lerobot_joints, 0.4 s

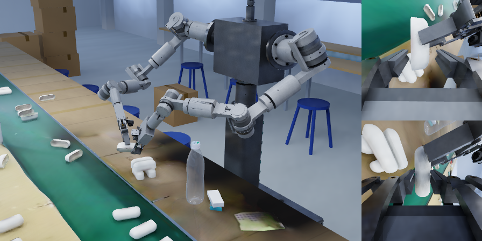R joints 126 -65 -104 -69 82 68 -139, 526 -140 157, 19 77 -60, 34 53 78, 30. L joints 28 91 -32 -53 -80 48 -21, 508 -107 160, 1 -73 -69, -50 -60 62, 56. Camera 1328 1478 926, -53 -78 -34, -83 56 0
{"right_j1.pos": 126.1, "right_j2.pos": -64.6, "right_j3.pos": -103.7, "right_j4.pos": -68.7, "right_j5.pos": 81.6, "right_j6.pos": 68.3, "right_j7.pos": -138.6, "right_grip.pos": 40, "left_j1.pos": 28.3, "left_j2.pos": 90.6, "left_j3.pos": -31.7, "left_j4.pos": -53.1, "left_j5.pos": -79.6, "left_j6.pos": 47.8, "left_j7.pos": -20.7, "left_grip.pos": 75}

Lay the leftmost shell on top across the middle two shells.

{"right_j1.pos": 126.7, "right_j2.pos": -64.6, "right_j3.pos": -104.1, "right_j4.pos": -70.4, "right_j5.pos": 79.2, "right_j6.pos": 69.5, "right_j7.pos": -131.4, "right_grip.pos": 34, "left_j1.pos": 29.1, "left_j2.pos": 79.2, "left_j3.pos": -34.3, "left_j4.pos": -70.1, "left_j5.pos": -78.3, "left_j6.pos": 53.8, "left_j7.pos": -28.7, "left_grip.pos": 75}
